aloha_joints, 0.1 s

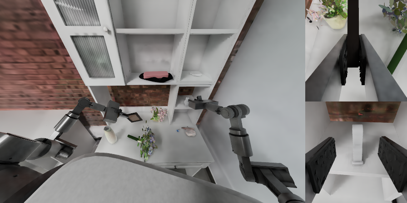R joints 148 -81 -109 -89 25 75 6, 713 -172 367, 85 32 -42, 35 -94 0, 47. L joints -104 -55 95 -114 111 -79 -128, 500 356 255, 41 -63 -66, -91 -33 -26, 9. Torso joints 273. Base. Head 14 37. Camera 54 14 803, 77 20 -60, 25 -97 0
[-1.809, -0.959, 1.651, -1.996, 1.943, -1.379, -2.237, 0.10, 2.580, -1.407, -1.909, -1.554, 0.438, 1.304, 0.109, 0.50, 0.273, 0.000, 0.000, 0.000, 0.251, 0.649]

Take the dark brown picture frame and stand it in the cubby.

[-1.843, -1.073, 1.612, -1.987, 1.941, -1.499, -2.161, 0.00, 2.580, -1.407, -1.909, -1.554, 0.438, 1.304, 0.109, 0.50, 0.273, 0.000, 0.000, 0.000, 0.250, 0.648]
